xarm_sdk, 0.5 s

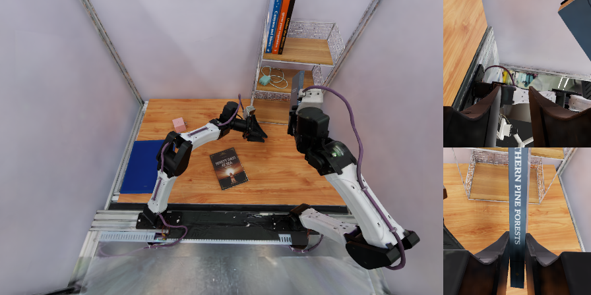R 308 -253 361, 94 -16 -29, -13 -98 13, 13. L 336 -164 200, -14 -97 -19, -2 -19 98, 27. Camera -114 11 864, 51 2 -86, 2 -100 -1
right.set_servo_cartesian([308.4, -252.7, 360.8, 155.2, -71.7, 16.3])
right.set_gripper_position(136)
left.set_servo_cartesian([335.9, -163.6, 199.5, 101.0, 0.4, -7.9])
left.set_gripper_position(271)

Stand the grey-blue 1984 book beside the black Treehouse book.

right.set_servo_cartesian([337.1, -258.9, 451.3, 59.9, -87.0, 111.4])
right.set_gripper_position(0)
left.set_servo_cartesian([337.7, -164.4, 195.0, 101.4, 0.7, -7.4])
left.set_gripper_position(276)
